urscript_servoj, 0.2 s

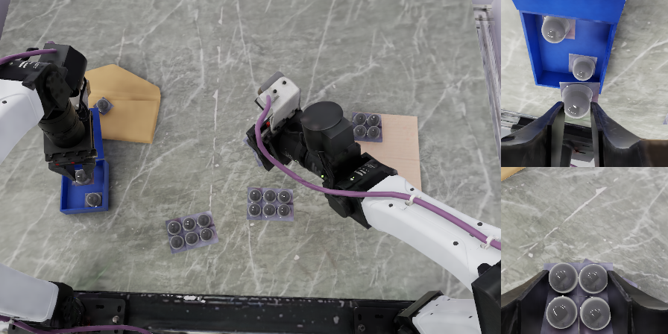R joints 37 88 44 17 -9 -7, 328 -28 131, 61 66 -44, 74 -67 3, 50. L joints -4 96 69 -65 -8 -16, 253 299 95, -2 12 -99, 20 -97 -12, 22. Camera 15 -10 833, 33 0 -94, 3 -100 1
servoj([0.6526, 1.5383, 0.7708, 0.2920, -0.1576, -0.1155]) # right
rq_move(106) # right
servoj([-0.0702, 1.6828, 1.2063, -1.1389, -0.1339, -0.2833]) # left
rq_move(190) # left

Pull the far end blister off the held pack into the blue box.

servoj([0.4518, 1.5010, 0.7334, 0.1109, -0.5595, -0.3762]) # right
rq_move(122) # right
servoj([0.0053, 1.5819, 1.0993, -1.0617, -0.1566, -0.1248]) # left
rq_move(209) # left
